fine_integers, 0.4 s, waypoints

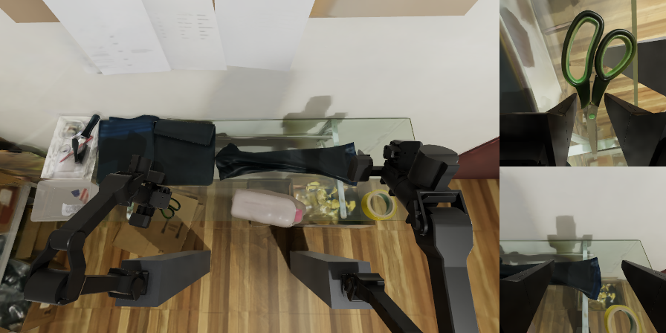R 350 -349 285, 77 1 -64, 0 -100 -1, 85. L 266 319 15, -3 0 -100, -98 21 3, 30. Camera 135 -37 861, 30 2 -95, 0 -100 -2
34951,-34918,28539,-28339,37,-13357,8485,26612,31909,1494,19547,-24228,-294,2974

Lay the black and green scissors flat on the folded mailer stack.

34947,-34918,28512,-28342,40,-13348,8485,26756,31899,2669,19537,-24268,-241,0
